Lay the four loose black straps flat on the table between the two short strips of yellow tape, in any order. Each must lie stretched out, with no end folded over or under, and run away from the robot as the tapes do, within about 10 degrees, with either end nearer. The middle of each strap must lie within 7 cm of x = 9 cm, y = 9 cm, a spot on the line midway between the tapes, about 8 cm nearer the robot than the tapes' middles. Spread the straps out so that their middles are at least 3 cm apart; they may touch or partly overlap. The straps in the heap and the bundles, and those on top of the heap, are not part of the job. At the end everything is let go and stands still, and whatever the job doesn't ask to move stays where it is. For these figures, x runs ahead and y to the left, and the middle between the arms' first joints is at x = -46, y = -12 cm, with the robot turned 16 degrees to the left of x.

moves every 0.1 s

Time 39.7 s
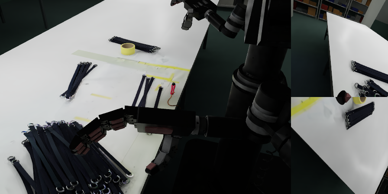C534 R556608585412536530531496595117e658602554 L495621351447582520575535556122e585591291

R498503497499500500500e498501499
R491512489496498499500e493502497
R482522477492496497500e486503493
R474531464489494495500e478505489
R467537451486492495500e471505487
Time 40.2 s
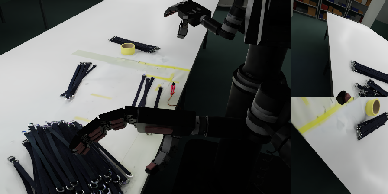C534 R547619572412545518524508597117e651603551 L495621351447582520575535556122e585591291

R463540440484491494500e466505485
R461540428483489493500e461503482
R462538417482487492500e458501481
R465534408482485491500e455498479
R469527402483484490500e454495478
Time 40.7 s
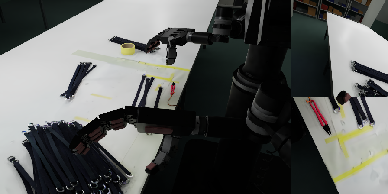C534 R528640529421558480505538592117e630604541 L495621351447582520575535556122e585591291

R476520400484484490500e453492477
R483514400485484490500e454489477
R491509404487484490500e457487477
R498504411489484490500e460485478
R505500420491485490500e463483479
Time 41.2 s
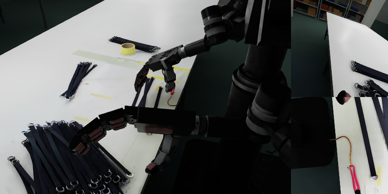C534 R523647478445562444489561579117e607598530 L495621351447582520575535556122e585591291

R509498429493486491500e467483480
R511497440495488492500e472483482
R512496452496490493500e477485484
R512496463497492494500e483488488
R509497474498494495500e488491491
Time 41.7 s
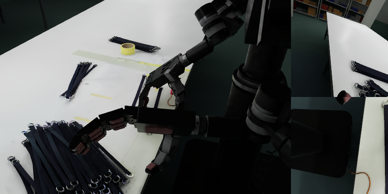C534 R529646451466563430484569570117e595591522 L495621351447582520575535556122e585591291

R505498486499497498500e493494495
R502499495e498498498
hold
hold
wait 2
R500502499500500499487
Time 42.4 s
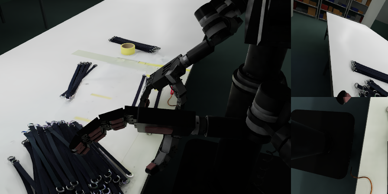C534 R530646449468563429484570570110e594589521 L495621351447582520575535556122e585591291

R500503497500500499487
R500503497e516504489
R501503497e520506487
R503504497
R501502498
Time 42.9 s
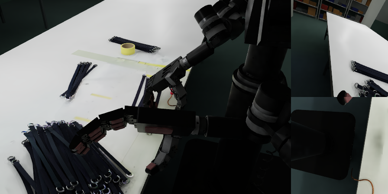C534 R530647447469563429484570570104e599591517 L495621351447582520575535556122e585591291

R500502498e511501491
R500502498e513502490
R502502498500501499500
R501502499
R501502498
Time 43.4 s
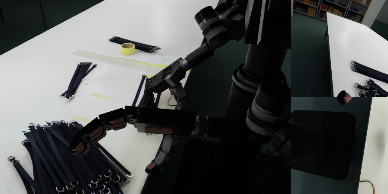C534 R530648447468564430485570570104e602591514 L495621351447582520575535556122e585591291

R500502498e509501494
R500502498e510501493
R502502498499501500500
R501502499
R500502499
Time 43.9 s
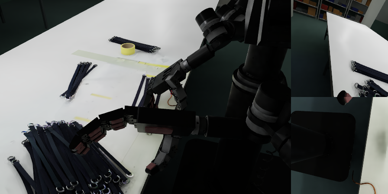C534 R530649446468563430485570570104e605591512 L495621351447582520575535556122e585591291

R500502499
R500502498
Re505499495
Re505500495
hold
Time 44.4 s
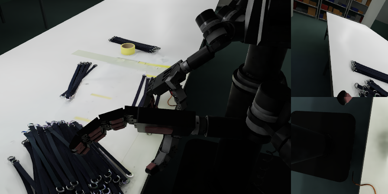C534 R530650445468563430485570570104e606591511 L495621351447582520575535556122e585591291

hold
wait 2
R500500501
R499501501
R498502501
R498501501
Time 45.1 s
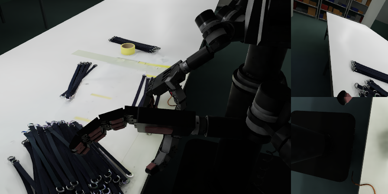C534 R530650446468563430485570570104e606591511 L495621351447582520575535556122e585591291

R498501500500501500500
R498501500
R498501501
R498501501
R498501501
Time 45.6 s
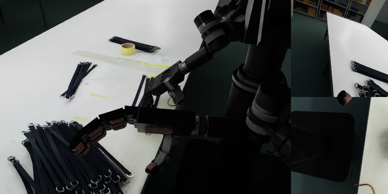C534 R529651446467563430486570570104e605591511 L495621351447582520575535556122e585591291

R498501500
R498501500
R498501501
R498501501
R498501501e502499496
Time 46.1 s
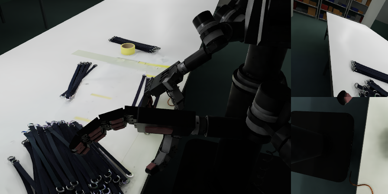C534 R528651446467563430486570570104e605590511 L495621351447582520575535556122e585591291

R498501500e502499496
R499501500
R500500500
hold
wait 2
R500503500
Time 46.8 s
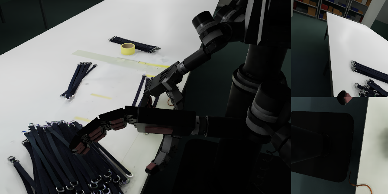C534 R527652446467563430486570570104e605590510 L495621351447582520575535556122e585591291

R500506500
R500506500
R500505500
R502503504
R503502508
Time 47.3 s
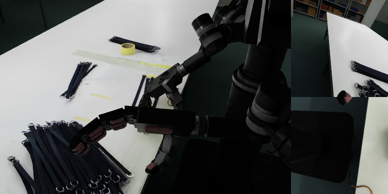C534 R527654447467563430485570570104e606591511 L495621351447582520575535556122e585591291

R504502511500499500500
R505501513
R505501514
R504501511501499500500
R504501512
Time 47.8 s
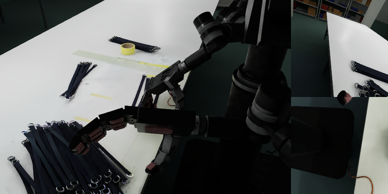C534 R530654453468563430484570570104e608594517 L495621351447582520575535556122e585591291

R505501513
R505501514500499500500
R505501513
R505501513
R505501514500499500500
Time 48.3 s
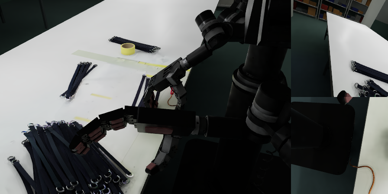C534 R532654460469563429483570570104e611598523 L495621351447582520575535556122e585591291

R505501514
R504501513
R504501513500499500500
R505501514
R505501514
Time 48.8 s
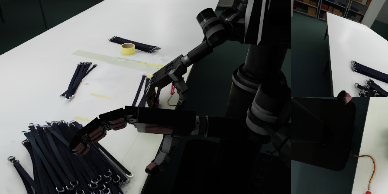C534 R534654467470563428481570569104e614600530 L495621351447582520575535556122e585591291

R505501513500499499500
R504501513
R504501514
R505501514500499500500
R504501512
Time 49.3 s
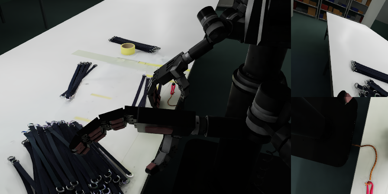C534 R537654473472563428480570569104e617602536 L495621351447582520575535556122e585591291

R503501510
R504501509
R503492506
R501483502
R494486497500499500500
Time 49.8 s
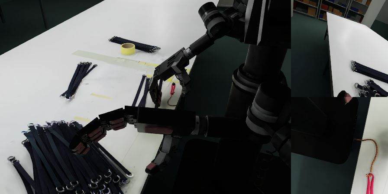C534 R538650476472564428481570569104e617602538 L495621351447582520575535556122e585591291

R488493495
R487495495
R491497496
R491499496500499500500
R488499495
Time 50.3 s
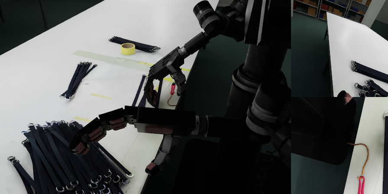C534 R532649474473564428480570569104e612600536 L495621351447582520575535556122e585591291

R486499495500499501500
R491499497
R492500497500499500500
R489500495
R487499495
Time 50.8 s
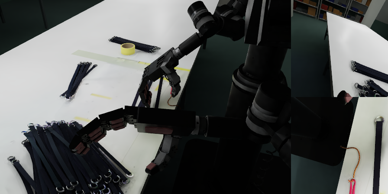C534 R527649472474563427478570568104e607599534 L495621351447582520575535556122e585591291

R491499496
R492500496500499500500e488496502
R490500496e486495502
R489499497
R490500496500499500500
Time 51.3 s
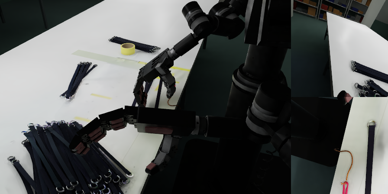C534 R521649470475564427478570568104e601596533 L495621351447582520575535556122e585591291

R494500497
R493493497
R489486496500499500500
R486483495
R486484495
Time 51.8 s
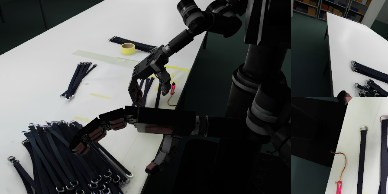C534 R516643468476564427477570568104e596593532 L495621351447582520575535556122e585591291

R492491496e487493502
R498497498e492497505
hold
hold
hold
R503505498500499500500
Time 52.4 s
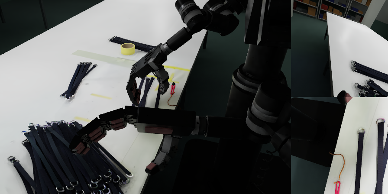C534 R515642467476563426476570568104e593592532 L495621351447582520575535556122e585591291

R505510496
R506512496
R505509496
R505509496
R505511495
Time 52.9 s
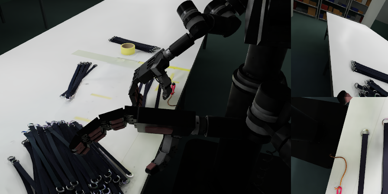C534 R517647464476563426476570568104e596593531 L495621351447582520575535556122e585591291

R506512495500499500500
R505510496
R503508498
R501508499
R500507500
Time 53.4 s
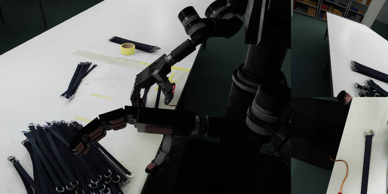C534 R519652463477563426475570567104e597594530 L495621351447582520575535556122e585591291

R500507500
R501505499500502500500
R501503499500503500500
R503501502500507500500
R504501506500511500500
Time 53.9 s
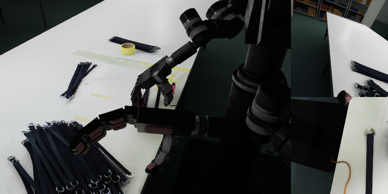C534 R519654464470563428481570569104e599594529 L495621351447582520575535556122e585591291

R504501510500509499500
R503501513500507499500
R503501514500507500500
R502501508500504500500
R501501506
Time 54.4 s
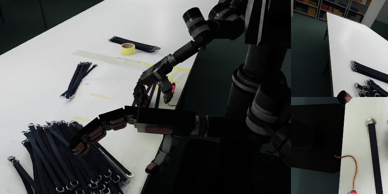C534 R520654469463563432489570571104e602595528 L495621351447582520575535556122e585591291

R502500507500502500500
R501491505
R501483502
R494487499
R488493497
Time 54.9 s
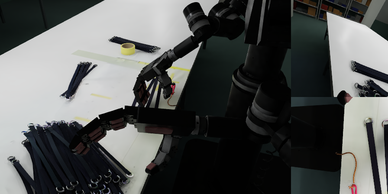C534 R519649470462563433491570571104e600595529 L495621351447582520575535556122e585591291

R486495497500501500500
R490497498
R491498497
R489499497e486493499
R488499498e485492500
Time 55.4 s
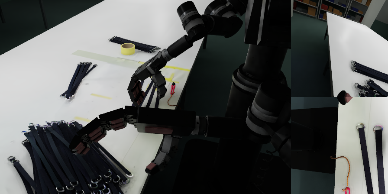C534 R513648469461563433491570571104e595592527 L495621351447582520575535556122e585591291

R489500499501501500500
R494500498
R493492498
R488486498
R486484497500501500500
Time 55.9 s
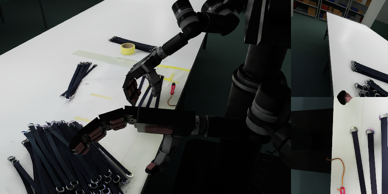C534 R508645468460564434492570571104e590588525 L495621351447582520575535556122e585591291

R486484497e481488499
R492490498e487492502
R497497500
hold
hold
R500506501499501500500
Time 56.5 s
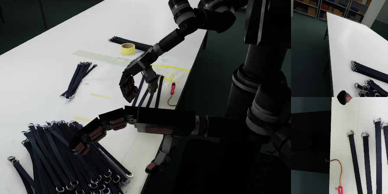C534 R505641468460564434493570571104e586586525 L495621351447582520575535556122e585591291

R501511503
R502514504
R501509503
R501509503500501500500
R501512503
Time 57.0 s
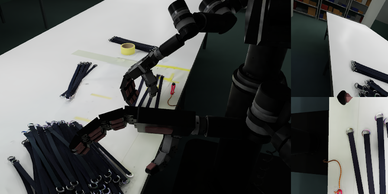C534 R506648469459563434494570571104e588587526 L495621351447582520575535556122e585591291

R501514504
R501509503
R501506501
R500507500
R500508500
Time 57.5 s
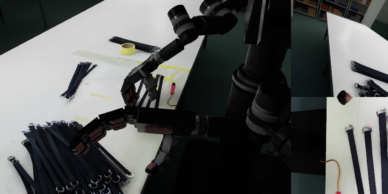C534 R506652470459563434494570571104e589588527 L495621351447582520575535556122e585591291

R500507500
R499504499500498500500
R498502498500496500500
R495501496500492500500
R494501495500488500500
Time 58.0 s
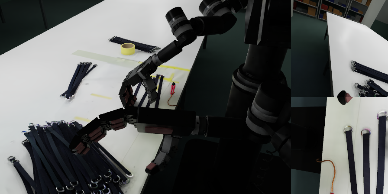C534 R504654468466563430487570570104e588588528 L495621351447582520575535556122e585591291

R495501496500486501500
R496500497500486500500
R497500498500486500500
R497500498500485500500
R499501499500485500500
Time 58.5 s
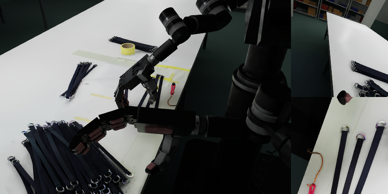C534 R503654466487563424467570563104e585587535 L495621351447582520575535556122e585591291

R499501500500486500500e498501511
R499500501500486500500e499501510
R500500501499486500500
R500501502500486500500
R500501503500486500500
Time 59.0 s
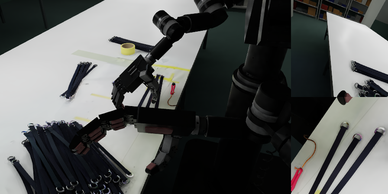C534 R503654466509563423450570551104e582586542 L495621351447582520575535556122e585591291

R501500504500486500500
R500500505500486500500e499499506
R500501504500486500500e500500502
R502501502499487499500
R500500505500486499500
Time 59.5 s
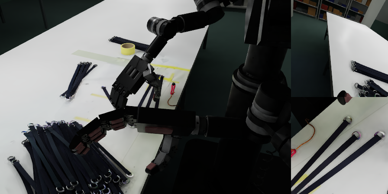C534 R503654468530563429437569536104e579584546 L495621351447582520575535556122e585591291

R499500506500486500500e497498498
R499501505500486500500e501500492
R502501502499486499500
R500500504499486499500
R499500505499487499500
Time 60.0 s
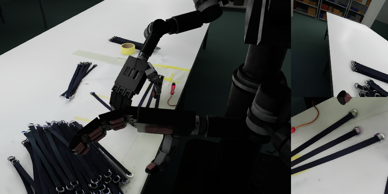C534 R503654471548564440430569517104e577582545 L495621351447582520575535556122e585591291

R499500503500491499500e498497489
R500500501500495499500e501499489
R501491499
R501482500
R497474493500504501500
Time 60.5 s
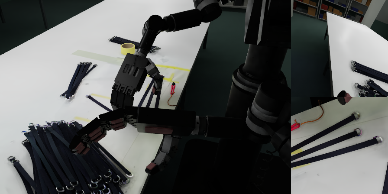C534 R503650472553563443430570512104e575581543 L495621351447582520575535556122e585591291

R495469485500508501500
R496481491501504501500
R498495499
hold
hold
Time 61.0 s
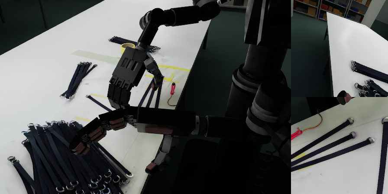C534 R502642468549563440430570517104e573579544 L495621351447582520575535556122e585591291

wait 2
R503504497500502500500
R507509495500504500500
R509511495500504500500
R507509496500504500500
R507509495500504500500
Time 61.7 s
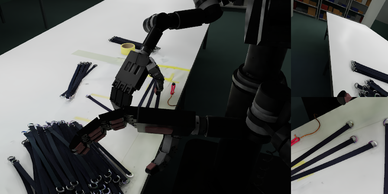C534 R505647466544563436432570522104e577582543 L495621351447582520575535556122e585591291

R508510495500504500500
R508510495500505500500
R507509495500504500500
R504508497
R501508499
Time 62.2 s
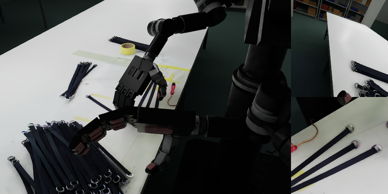C534 R508651464540563434433570526104e581585542 L495621351447582520575535556122e585591291

R501508500
R501507500
R501505501500498500500
R501503503500496500500
R501501506500492500500
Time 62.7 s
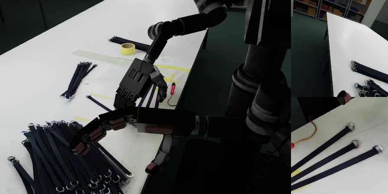C534 R508654464544563436431569522104e581585542 L495621351447582520575535556122e585591291

R502500509500488500500
R501500509500487499500e496496497
R500501509500486499500e495495493
R501500507499486499500
R500500509500486499500
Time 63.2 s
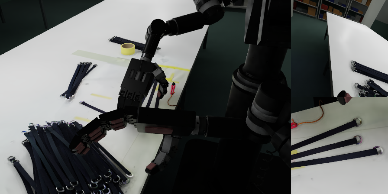C534 R509654469559564451428569503104e577582541 L495621351447582520575535556122e585591291

R499500508500487500500
R499500507500488500500
R499500505500491499500
R499500502500495499500
R500498501
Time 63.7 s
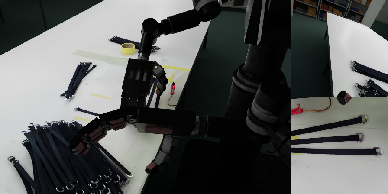C534 R508654472567563461429570491104e573577538 L495621351447582520575535556122e585591291

R501495500
R500493500
R499493500
R499481501
R500469501
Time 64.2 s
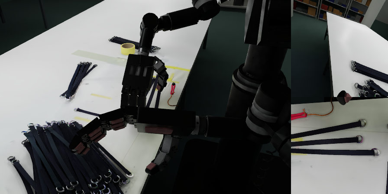C534 R509647472568563461429570491104e572577540 L495621351447582520575535556122e585591291

R499481501
R498496501e502501498
Re502501496
hold
hold
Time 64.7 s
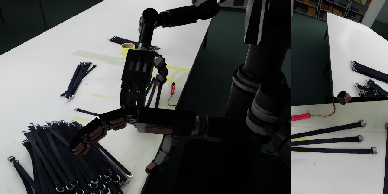C534 R508644472567563462429570491104e572577541 L495621351447582520575535556122e585591291

hold
hold
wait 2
R500500499500503500500
R500500499500506500500
R500500499500511500500
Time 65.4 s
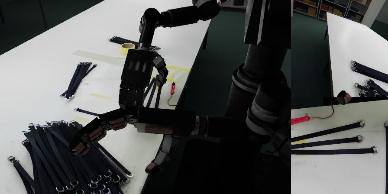C534 R508644472564563456429570496104e573578543 L495621351447582520575535556122e585591291

R500500498500516500500
R500501499500517501500
R500502499500516501500
R500502499500516500500
R500501498500517500500
